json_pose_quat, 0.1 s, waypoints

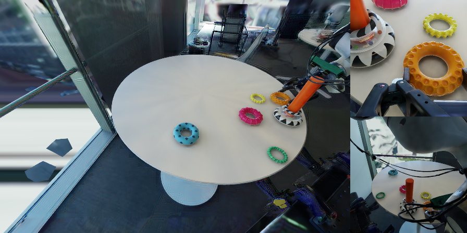R 497 -241 16, 28 77 -57, 94 -34 1, 73. Camera 279 494 462, 60 -34 -72, -50 -87 0
{"arm": {"position": [0.497, -0.241, 0.016], "rotation": [0.263, -0.725, -0.510, -0.380], "gripper": 0.073}}

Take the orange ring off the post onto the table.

{"arm": {"position": [0.494, -0.247, 0.020], "rotation": [0.265, -0.725, -0.510, -0.379], "gripper": 0.088}}
